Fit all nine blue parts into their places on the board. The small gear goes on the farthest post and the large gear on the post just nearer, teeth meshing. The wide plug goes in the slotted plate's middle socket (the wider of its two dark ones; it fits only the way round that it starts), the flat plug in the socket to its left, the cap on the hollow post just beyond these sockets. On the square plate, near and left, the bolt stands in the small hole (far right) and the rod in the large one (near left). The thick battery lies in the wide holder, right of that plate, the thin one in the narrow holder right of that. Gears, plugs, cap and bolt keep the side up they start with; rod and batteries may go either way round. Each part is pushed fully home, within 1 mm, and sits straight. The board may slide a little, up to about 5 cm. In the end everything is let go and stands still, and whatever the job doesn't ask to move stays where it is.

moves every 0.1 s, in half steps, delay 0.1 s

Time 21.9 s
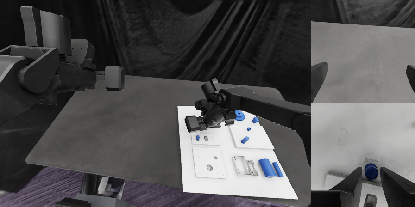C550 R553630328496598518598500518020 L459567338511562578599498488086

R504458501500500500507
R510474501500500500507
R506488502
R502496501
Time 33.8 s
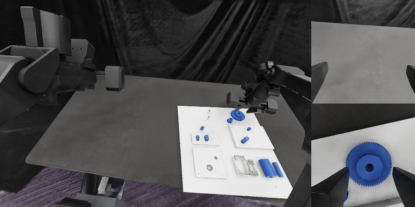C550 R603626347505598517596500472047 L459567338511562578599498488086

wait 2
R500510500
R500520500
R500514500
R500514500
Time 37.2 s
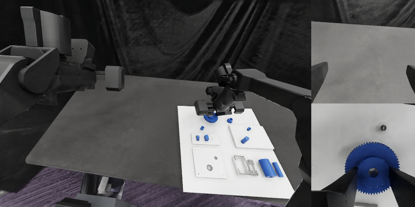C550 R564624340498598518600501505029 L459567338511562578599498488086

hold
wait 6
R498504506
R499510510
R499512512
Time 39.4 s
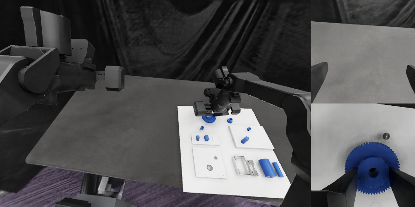C550 R564629343498598518600501505029 L459567338511562578599498488086

R501508498
R500508500
R500510500
R500508500
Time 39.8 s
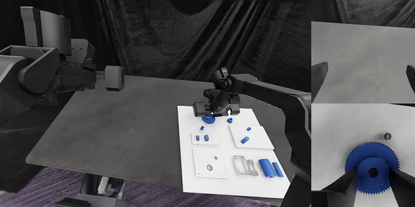C550 R564630343498598518600501505029 L459567338511562578599498488086

R500508500
R501508498
R501506498
hold
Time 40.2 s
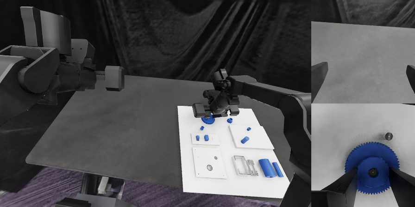C550 R564631343498598518600501505029 L459567338511562578599498488086

R501504498
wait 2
R500500500500500500514
R500498500500500500512
R500500500500500500511
hold
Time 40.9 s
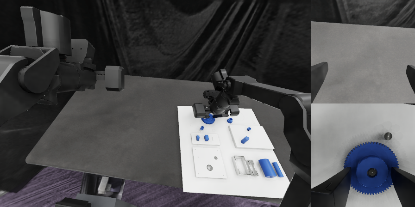C550 R564632343499598518600500505041 L459567338511562578599498488086

R500484500
R500470500
R504468501500500500492
R508474500500500500492
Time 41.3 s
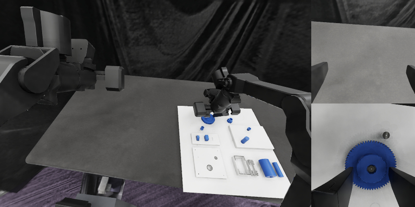C550 R564629342499598518600500505036 L459567338511562578599498488086

R506484500
R502494501
hold
hold
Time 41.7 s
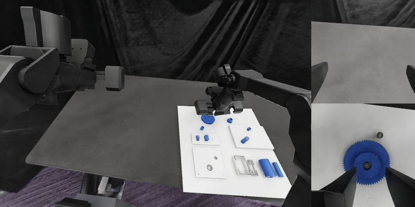C550 R565626342499598518600501505031 L459567338511562578599498488086

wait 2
R531498500502508501500
R599498493500526500500
R656500481498542499500
R635502476498536499500
R562500485500518500500
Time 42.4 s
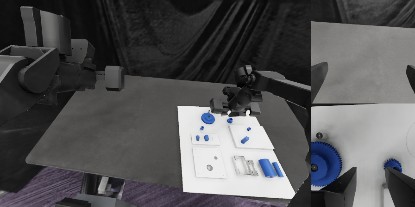C550 R585626340502598517599501486031 L459567338511562578599498488086

R511500497
R498500499
hold
hold
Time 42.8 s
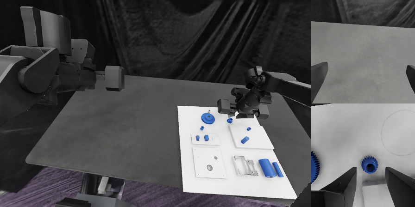C550 R590626339503598517598501482031 L459567338511562578599498488086

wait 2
R500510500
R500518500
R500514500
R500516500
R499516502
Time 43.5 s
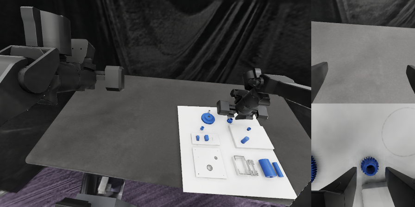C550 R590629339503598517598501482031 L459567338511562578599498488086

R499518502
R500510500500500500469
R500504500500500500469
R500502500500500500484
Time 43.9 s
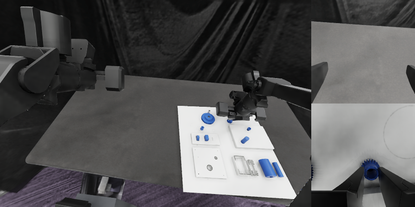C550 R590631339503598517598501482013 L459567338511562578599498488086

R500498500501500498489
R500500500500500500489
R500500500500500500489
R500486500
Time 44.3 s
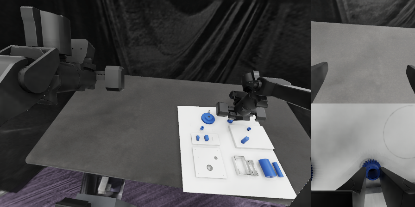C550 R590631339503598518598501481011 L459567338511562578599498488086

R498472499
R493464504
R486464505
R491476504
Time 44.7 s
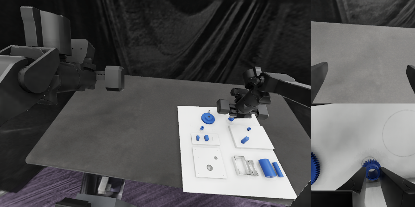C550 R589626340503598517598501482011 L459567338511562578599498488086

R498490501
hold
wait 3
R463496521500494500490
R395492555500486500490
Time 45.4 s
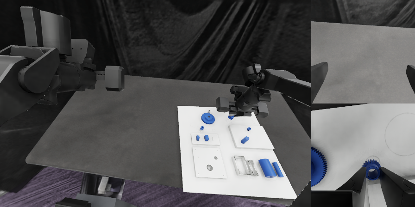C550 R587624341503598518598500482011 L459567338511562578599498488086

R368492562499484502490
R421496533499492502490
R485500509
R506502500
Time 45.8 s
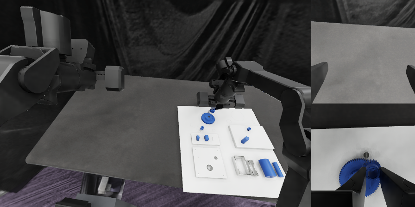C550 R569623349501598517599501489011 L459567338511562578599498488086

hold
hold
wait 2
R497502505
R491506510
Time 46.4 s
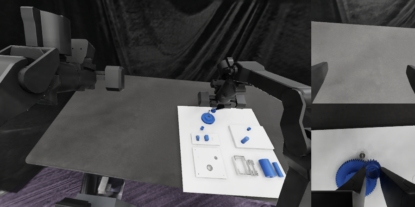C550 R570623349501598517599501489011 L459567338511562578599498488086

R491508510
R491508510
R493506511
R493508511500502500490
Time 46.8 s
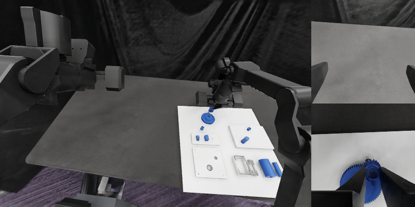C550 R568625351501598517599501489011 L459567338511562578599498488086

R494504507
R498506501
R500508500
R500508500
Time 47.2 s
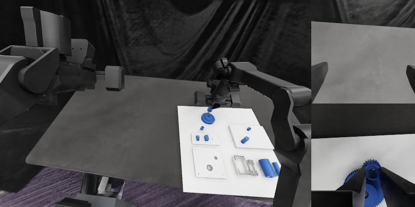C550 R567626352501598518599501488011 L459567338511562578599498488086

R499508502
R499510502
R499510502
R500508500
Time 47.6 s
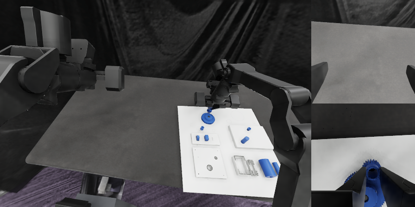C550 R567628352501598518599501488011 L459567338511562578599498488086

R500508500
R500510500
R500508500
R501506498
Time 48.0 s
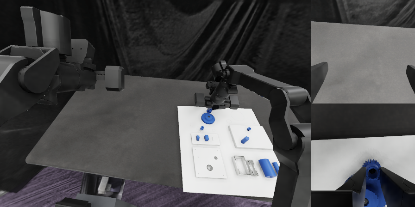C550 R567629353501598518599501488011 L459567338511562578599498488086

R501508498
R501510498
R498508499
R501508498
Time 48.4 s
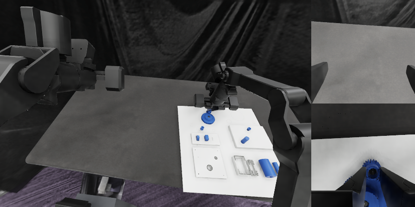C550 R567631352501598517599501488011 L459567338511562578599498488086

R499508498
R501506498
hold
R501504498
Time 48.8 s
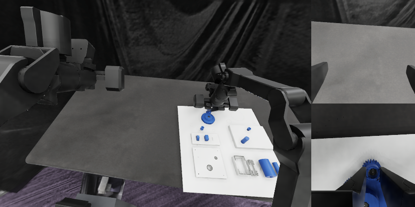C550 R567631352501598518599501488011 L459567338511562578599498488086

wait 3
R500500500500500500514
R500500500500500500512
R500500500500500500511
hold
R500486500
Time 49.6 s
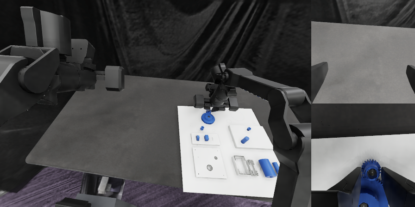C550 R568632352501598518599501488021 L459567338511562578599498488086

R501472498
R505462495500500500505
R513462491500500500505
R510476494
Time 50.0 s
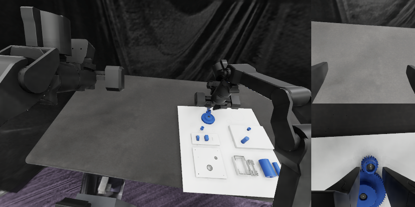C550 R568627351502599517599501488025 L459567338511562578599498488086

R504492499
hold
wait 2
R523498490500504500500
R585498458496512499500
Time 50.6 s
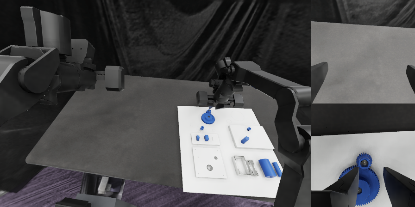C550 R570625351502599517599501488026 L459567338511562578599498488086

R650498418492522500500
R673500384487528501500
R646504379489526503500
R587502411493518502500
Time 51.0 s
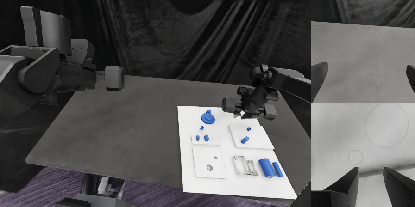C550 R597624334503599511596500473026 L459567338511562578599498488086

R533502461498508501500
R506500493
hold
hold
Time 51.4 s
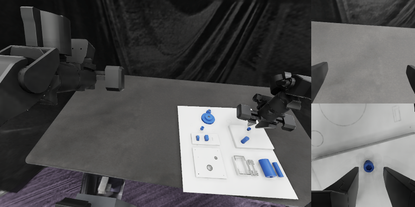C550 R605625326503600509595500468026 L459567338511562578599498488086

hold
R498510499
R496518499
R496514501
R499514502
R500516500
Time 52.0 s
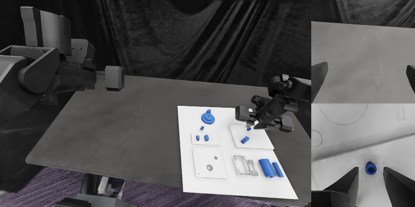C550 R604627326503600509595500468026 L459567338511562578599498488086

R501520498
R500516500
R500508500500500500473
R500502500500500500473
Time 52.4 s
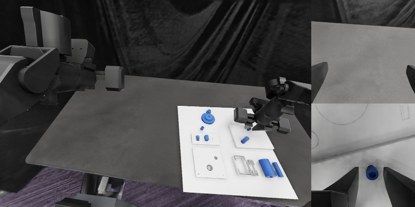C550 R604630326503600509595500468019 L459567338511562578599498488086

R500500500500500500487
R500500500500500500491
R500500500500500500491
R500500500500500500491
R500484500
R500466500
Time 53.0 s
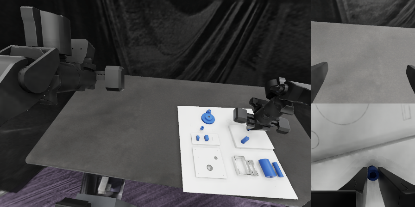C550 R604630326502600509595501468009 L459567338511562578599498488086

R499466498
R493474494
R495488495
R496496499
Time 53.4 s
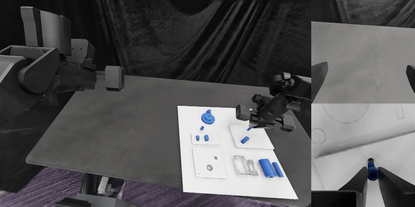C550 R603624325502600509595501468009 L459567338511562578599498488086

hold
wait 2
R490500497498498499491
R461498490499490498491
R425496480497482495491
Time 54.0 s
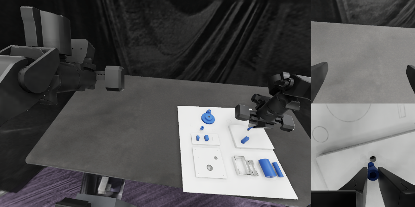C550 R602624325503600508595500469009 L459567338511562578599498488086

R396494464496476491491
R381496448495472488491
R378500431497468487491
R385506418500466485491
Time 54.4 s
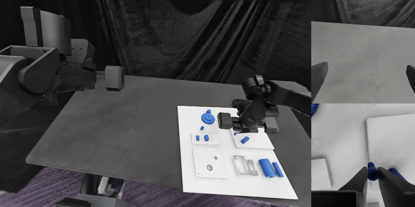C550 R581623316508599507599493486009 L459567338511562578599498488086

R401510412500466485491
R423512416502468486491
R443512425503472488491
R464512441502478492491
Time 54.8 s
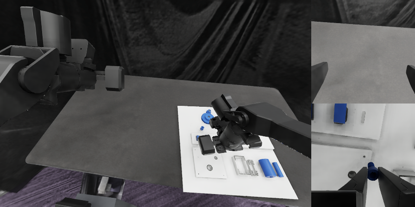C550 R562624299516598510598483510009 L459567338511562578599498488086

R481506464501486496491
R494504484
hold
hold
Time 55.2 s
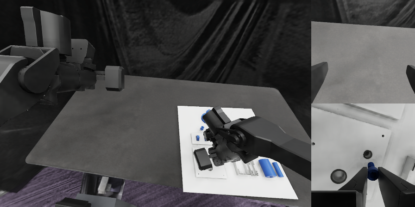C550 R559626293518598512596480518009 L459567338511562578599498488086

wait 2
R498504506
R497508510
R498510514
R498510514
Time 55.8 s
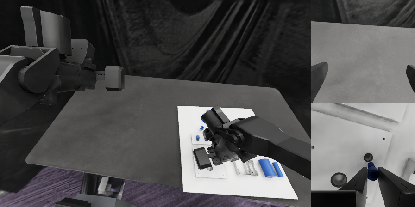C550 R559627294518598512597480517009 L459567338511562578599498488086

R497506510
R499506502
R499506502
R496506499
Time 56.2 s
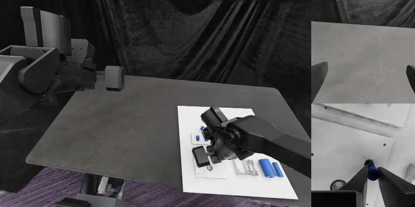C550 R559628296518598513597480517009 L459567338511562578599498488086

R492504498
R490502497
R490502497
R494502498
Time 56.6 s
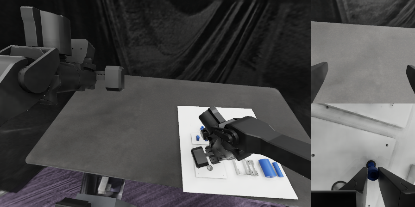C550 R558629295519597513596479517009 L459567338511562578599498488086

R496502499498500506491
R498502499497500510491
R500504500496500515491
R500506500497498520491
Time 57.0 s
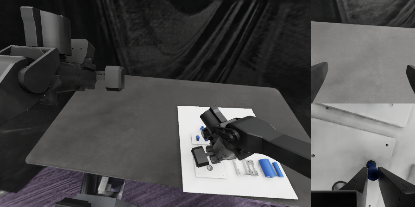C550 R558629296516598512597482516009 L459567338511562578599498488086

R502504501497500518491
R502504499496500514491
R502504501496498514491
R504506501498498516491
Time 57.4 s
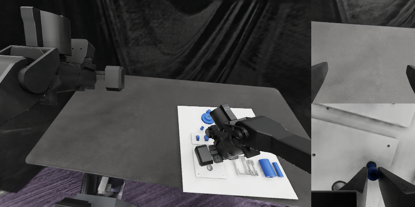C550 R559629296505599510598494517009 L459567338511562578599498488086

R502506501499500512491
R502506501
R502506501
R502506499
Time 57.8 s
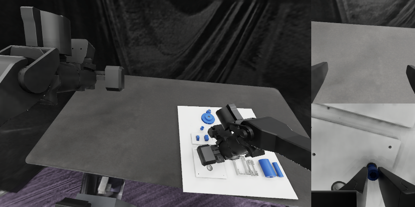C550 R559631296498600509598500517009 L459567338511562578599498488086

R501504498
hold
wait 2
R500500500500500500514
R500498500500500500512
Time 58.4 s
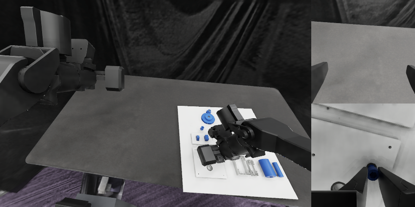C550 R559631296497599510599501517009 L459567338511562578599498488086

R501500498500500500511
hold
R500484500
R500468500
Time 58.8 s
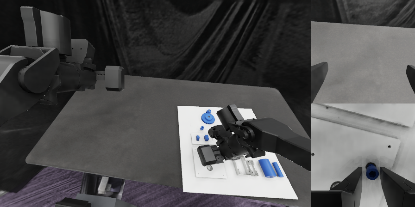C550 R559630296498599510599501517019 L459567338511562578599498488086

R513448506500500500511
R527440509500500500511
R520460509
R505486503
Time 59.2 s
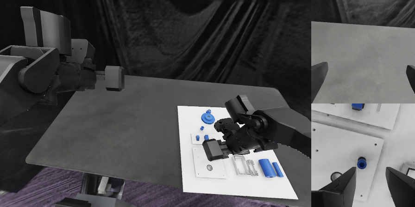C550 R562621297498599510599500517031 L459567338511562578599498488086

hold
hold
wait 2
R510500509498506499500
R540496529498522499500
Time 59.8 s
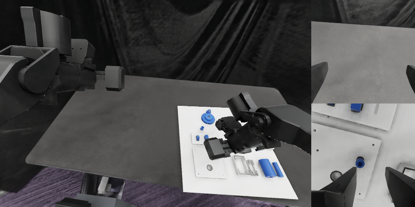C550 R563620297498599510599501517030 L459567338511562578599498488086

R579492554500538500500
R611490564500548500500
R625494558500552500500
R617498541500546500500
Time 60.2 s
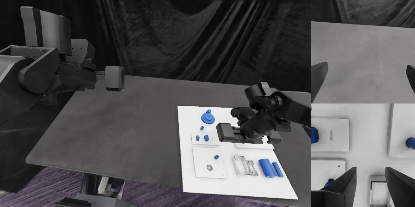C550 R579619308500600510600501490030 L459567338511562578599498488086

R581502523500530500500
R535502509500512500500
R506500502
hold
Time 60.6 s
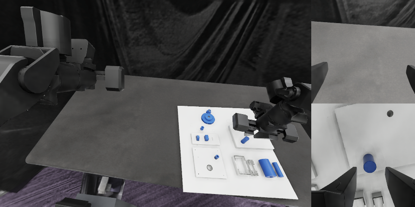C550 R593619312502600509596501472030 L459567338511562578599498488086

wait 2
R500510500
R500520500
R500528500
R500530500
